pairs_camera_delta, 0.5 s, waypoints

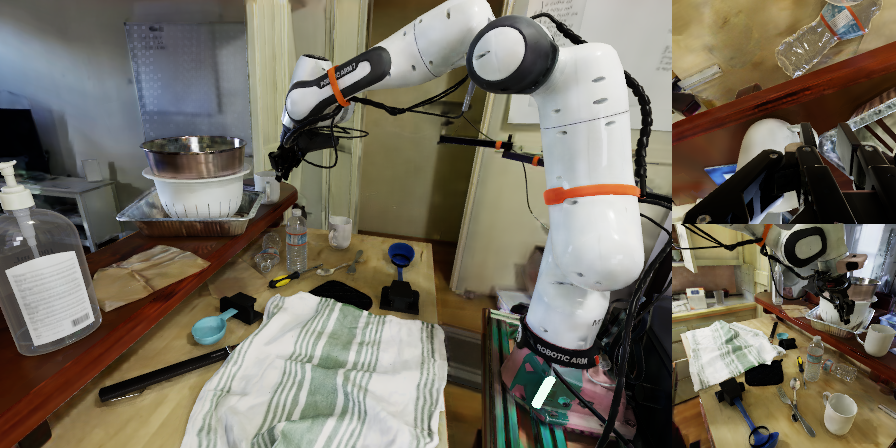R -161 -142 972, -33 75 58, -62 29 -73, 23. Camera 519, 4 -93 -38

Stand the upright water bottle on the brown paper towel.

position x=+72 y=+72 z=-62 rotation rx=-2.4 ry=-1.8 rz=-3.0 grip=-1
